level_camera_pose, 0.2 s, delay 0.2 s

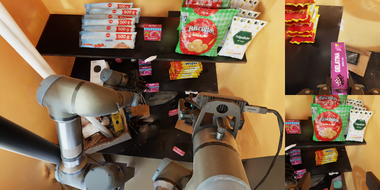R 162 438 177, 24 58 78, 97 -11 -22, 88. L -18 985 490, 77 63 6, 7 1 -100, 24. Camera 1462, -5 92 40, 100 5 0
R540610294524558578597489478088 L495746373577563506507501400024

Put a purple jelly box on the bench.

L512761352572567519524501403023
